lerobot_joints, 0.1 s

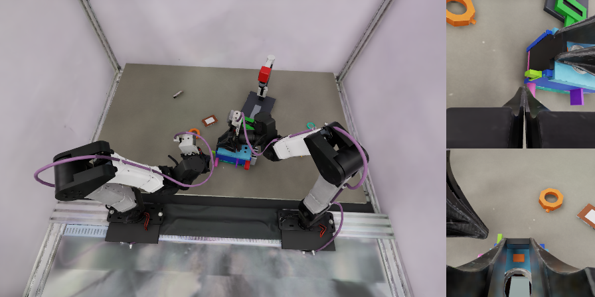R joints 35 97 36 41 -44 -13, 268 17 99, 16 96 -25, 98 -18 -5, 27. L joints -65 79 16 31 -43 -52, 217 64 64, 88 -28 -39, -9 -89 45, 0. Camera -192 -1 869, 49 1 -87, 4 -100 2
{"right_j1.pos": 34.7, "right_j2.pos": 97.3, "right_j3.pos": 36.2, "right_j4.pos": 40.9, "right_j5.pos": -43.6, "right_j6.pos": -12.7, "right_grip.pos": 30, "left_j1.pos": -65.3, "left_j2.pos": 79.2, "left_j3.pos": 16.4, "left_j4.pos": 31.3, "left_j5.pos": -43.3, "left_j6.pos": -51.6, "left_grip.pos": 0}

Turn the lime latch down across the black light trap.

{"right_j1.pos": 34.7, "right_j2.pos": 97.3, "right_j3.pos": 36.2, "right_j4.pos": 40.9, "right_j5.pos": -43.6, "right_j6.pos": -12.7, "right_grip.pos": 27, "left_j1.pos": -65.7, "left_j2.pos": 80.4, "left_j3.pos": 16.6, "left_j4.pos": 34.0, "left_j5.pos": -44.6, "left_j6.pos": -50.8, "left_grip.pos": 0}
